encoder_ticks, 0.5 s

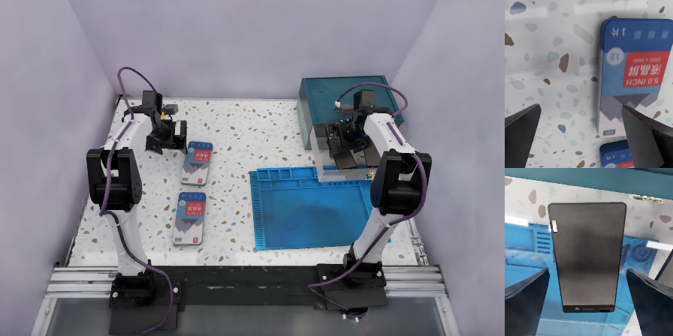R joints -8 108 86 -49 -6 -15, 398 -351 110, 35 5 -94, 15 -99 0, 85. L joints -4 124 101 -47 9 2, 466 244 73, 33 -19 -92, -16 -98 15, 86. Camera -158 30 957, 51 -6 -86, -8 -100 2
1959,3277,3032,1493,1983,1873,85,2000,3458,3199,1518,2154,2068,86

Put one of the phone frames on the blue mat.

1956,3274,3038,1475,1979,1874,55,2000,3458,3199,1518,2154,2068,86
